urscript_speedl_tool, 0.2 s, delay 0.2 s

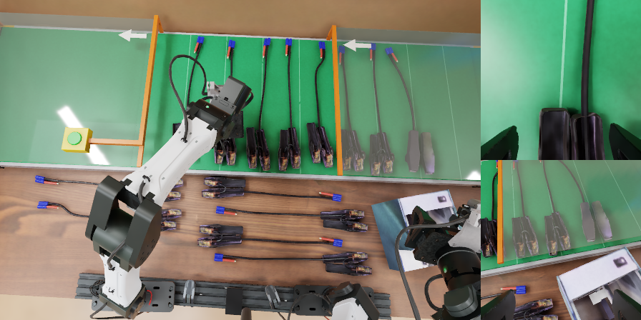R 374 577 39, 18 64 74, 97 0 -24, 67. L -35 781 295, 0 94 34, 100 -1 3, 63. Camera 858, 2 97 25, 100 -2 0

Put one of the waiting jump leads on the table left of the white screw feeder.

speedl(in_tool([0.000, 0.000, 0.000, 0.00, 0.00, 0.00]), a=5) # right
rq_move(76) # right
speedl(in_tool([-0.001, 0.003, 0.007, 0.00, 0.00, 0.00]), a=5) # left
rq_move(81) # left
